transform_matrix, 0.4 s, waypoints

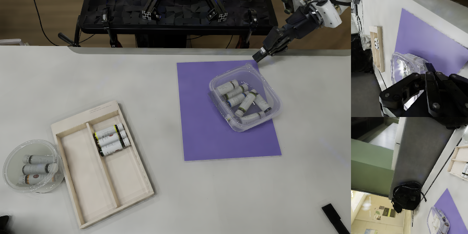R 327 206 67, 33 -74 -59, -26 53 -81, 0. Camera 812 -48 617, -46 1 -89, 1 100 1
matrix: -0.909 -0.261 0.326 0.327 -0.417 0.526 -0.741 0.206 0.022 -0.809 -0.587 0.067; gripper: 0.000

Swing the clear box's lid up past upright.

matrix: -0.905 -0.241 0.350 0.333 -0.425 0.521 -0.740 0.205 -0.004 -0.819 -0.574 0.055
